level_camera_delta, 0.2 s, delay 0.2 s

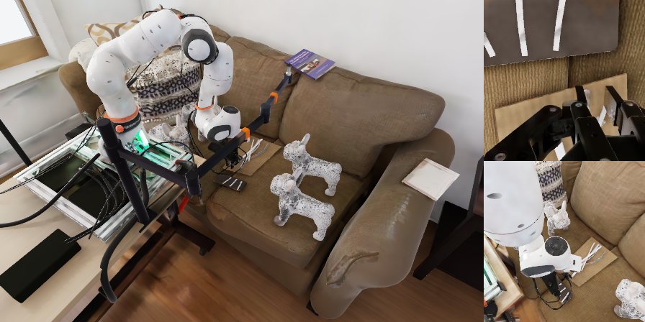R -56 1074 1034, -4 100 0, -81 -3 58, 25. Camera 1138, 0 71 70, 100 0 0

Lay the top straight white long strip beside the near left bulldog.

R507516499500500498499
